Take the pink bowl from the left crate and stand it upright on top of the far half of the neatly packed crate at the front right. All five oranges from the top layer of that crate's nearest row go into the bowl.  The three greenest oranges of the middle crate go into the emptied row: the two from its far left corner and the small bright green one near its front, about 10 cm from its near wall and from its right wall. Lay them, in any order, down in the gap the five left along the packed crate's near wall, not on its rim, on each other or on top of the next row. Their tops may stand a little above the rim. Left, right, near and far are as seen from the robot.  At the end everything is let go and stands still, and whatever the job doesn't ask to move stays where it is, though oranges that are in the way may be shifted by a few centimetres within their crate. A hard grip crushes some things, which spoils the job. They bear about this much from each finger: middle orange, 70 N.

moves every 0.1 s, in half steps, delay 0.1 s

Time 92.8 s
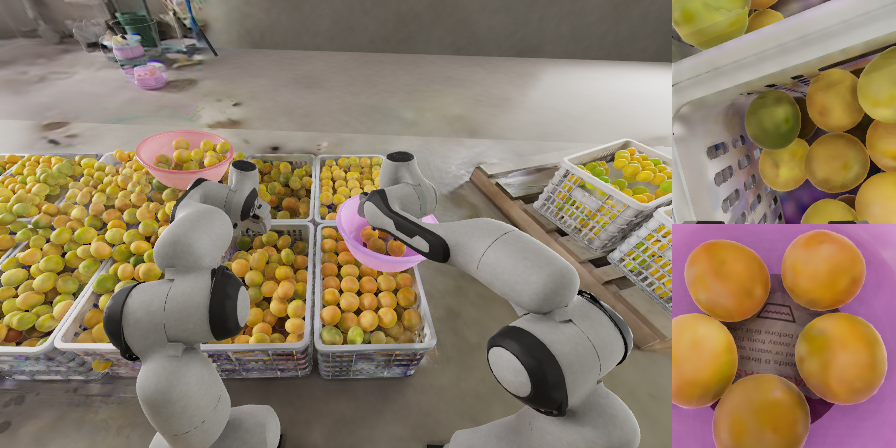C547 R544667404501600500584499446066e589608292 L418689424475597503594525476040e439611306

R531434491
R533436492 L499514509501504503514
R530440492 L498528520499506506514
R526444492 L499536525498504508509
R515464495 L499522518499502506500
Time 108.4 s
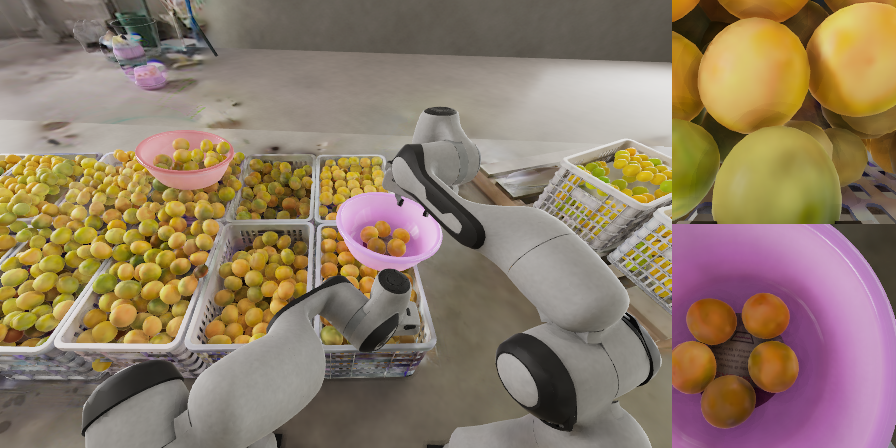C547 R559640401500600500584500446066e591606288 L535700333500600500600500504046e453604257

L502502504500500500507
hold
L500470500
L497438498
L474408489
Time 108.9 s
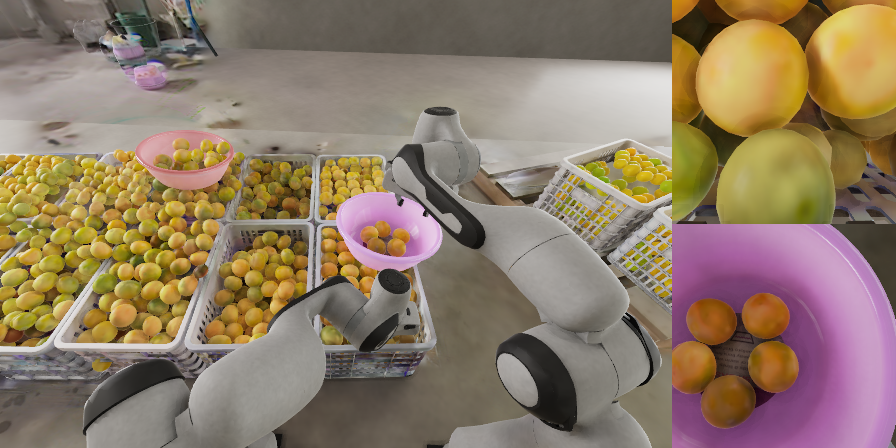C547 R559640401500600500584500446066e591606288 L534698334500600501600500504054e452605256

L456406481
L440412476
L438414475
L463450485
L490486494
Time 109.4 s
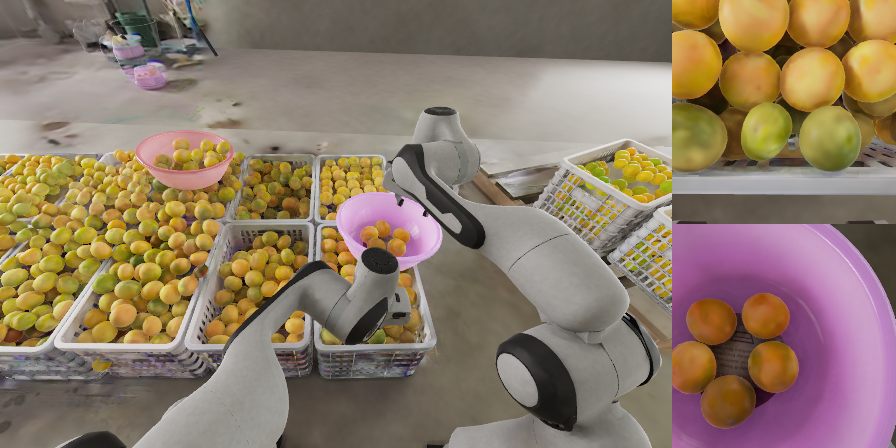C547 R559640401500600500584500446066e591606288 L522675329499600501600500504054e444609240

L508510502
L505504503
L503496499
L501496498
hold
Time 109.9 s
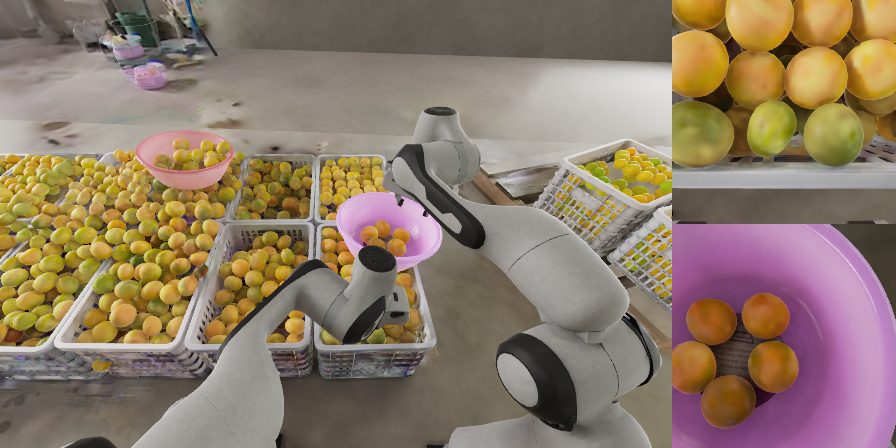C547 R559640401500600500584500446066e591606288 L522675329500600500600500504054e443609239

hold
hold
hold
hold
hold
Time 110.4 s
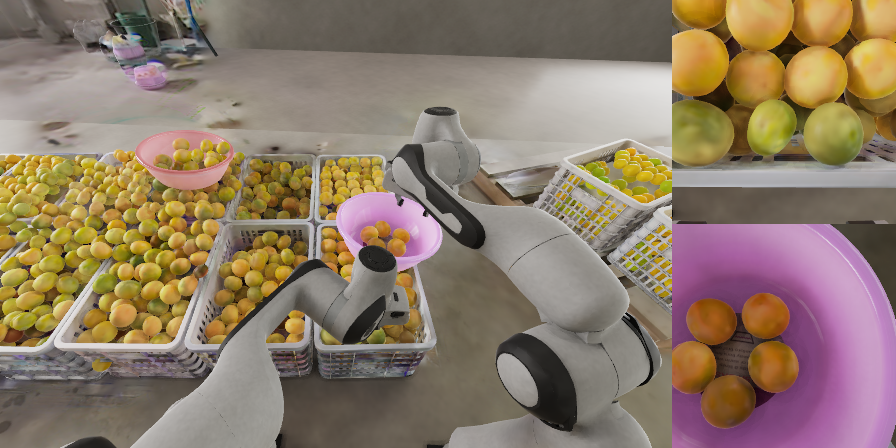C547 R559640401500600500584500446066e591606288 L522675329500600500600500504054e443609239

hold
hold
hold
hold
hold
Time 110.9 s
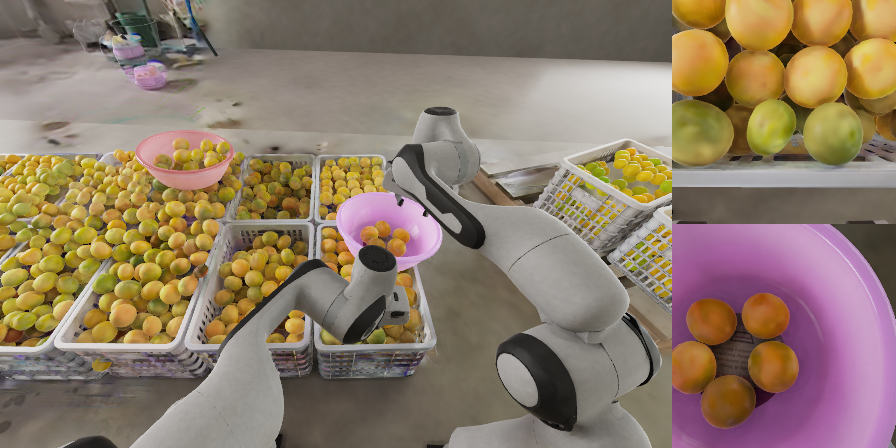C547 R559640401500600500584500446066e591606288 L522675329500600500600500504054e443609239

hold
hold
hold
hold
hold
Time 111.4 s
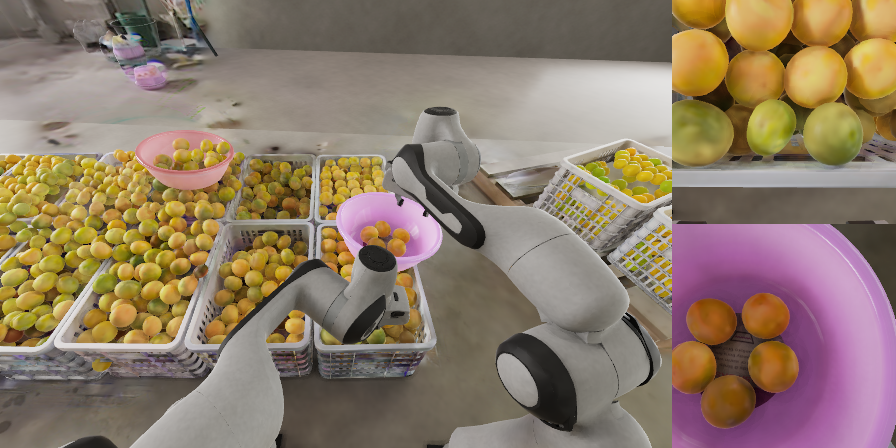C547 R559640401500600500584500446066e591606288 L522675329500600500600500504054e443609239

done
